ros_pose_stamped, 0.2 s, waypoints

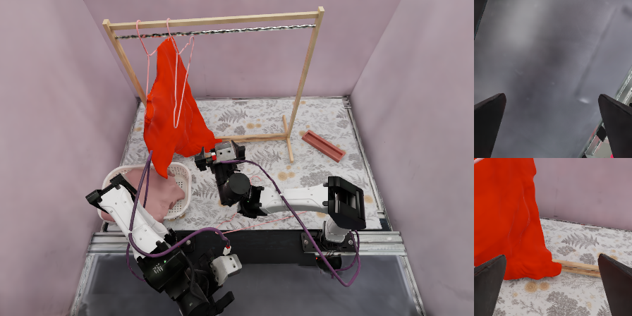R 236 98 325, 96 24 15, 23 -97 3, 93. L -170 101 179, 0 -56 -83, -85 -44 30, 93. Camera -190 25 961, 51 2 -86, 0 -100 -2
right_pose: {position: {x: 0.2357, y: 0.0979, z: 0.3254}, orientation: {x: -0.646, y: -0.089, z: -0.754, w: 0.079}}
right_gripper: {position: 0.0926}
left_pose: {position: {x: -0.1697, y: 0.1008, z: 0.1794}, orientation: {x: 0.837, y: -0.463, z: 0.141, w: 0.255}}
left_gripper: {position: 0.0932}

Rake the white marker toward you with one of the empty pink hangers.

right_pose: {position: {x: 0.2288, y: 0.1474, z: 0.3606}, orientation: {x: -0.605, y: -0.059, z: -0.790, w: 0.075}}
left_pose: {position: {x: -0.1771, y: 0.0969, z: 0.1887}, orientation: {x: 0.836, y: -0.458, z: 0.134, w: 0.272}}
